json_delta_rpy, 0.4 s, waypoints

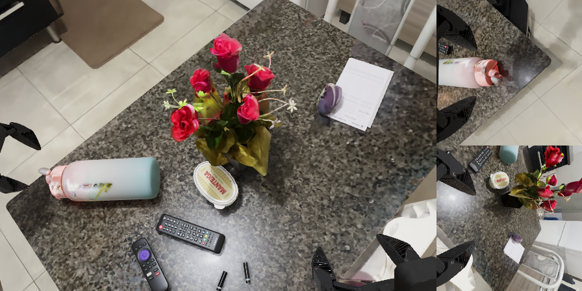R 265 -348 219, 78 19 -59, 23 -97 0, 92. L 431 315 129, 1 -26 -97, 100 4 0, 92. Camera 127 -206 810, 47 12 -88, 5 -99 -11

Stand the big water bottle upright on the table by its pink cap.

{"left": {"position": {"x": -0.3, "y": -23.0, "z": -87.8}, "rotation": {"roll": -0.1, "pitch": 0.3, "yaw": -0.1}}}
